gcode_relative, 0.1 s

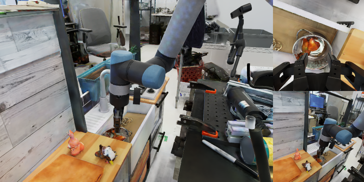R 611 59 134, 7 6 -100, -37 93 3, 43. Camera 312 572 587, 35 -82 -45, -92 -39 0

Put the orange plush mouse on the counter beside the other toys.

G91 G1 X1.3 Y-0.9 Z-13.5 A-0.1 B-0.6 C0.0 S43.5
